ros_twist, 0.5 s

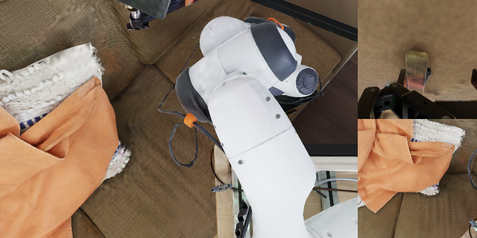R 595 -42 217, 48 19 -86, -43 90 -4, 88. Camera -24 213 1424, 36 1 -93, 1 -100 0

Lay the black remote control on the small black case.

finished: true
